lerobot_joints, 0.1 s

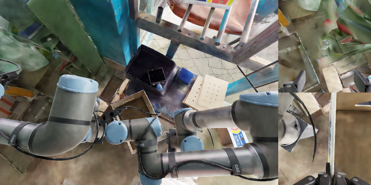R joints 14 -72 -121 -73 89 70, 50 84 842, 4 6 -100, 55 -84 -3, 5. L joints 0 -75 -115 -75 72 40, 220 704 887, 34 9 -94, 72 -67 19, 88. Camera 80 -9 1626, 22 3 -97, 12 -99 0
{"right_j1.pos": 13.9, "right_j2.pos": -72.1, "right_j3.pos": -121.1, "right_j4.pos": -73.4, "right_j5.pos": 88.6, "right_j6.pos": 70.5, "right_grip.pos": 6, "left_j1.pos": -0.1, "left_j2.pos": -75.2, "left_j3.pos": -115.0, "left_j4.pos": -74.8, "left_j5.pos": 72.0, "left_j6.pos": 40.1, "left_grip.pos": 100}

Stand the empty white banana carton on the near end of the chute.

{"right_j1.pos": 0.6, "right_j2.pos": -65.1, "right_j3.pos": -111.7, "right_j4.pos": -88.8, "right_j5.pos": 89.7, "right_j6.pos": 56.7, "right_grip.pos": 0, "left_j1.pos": -0.1, "left_j2.pos": -75.2, "left_j3.pos": -115.0, "left_j4.pos": -74.8, "left_j5.pos": 72.0, "left_j6.pos": 40.1, "left_grip.pos": 100}
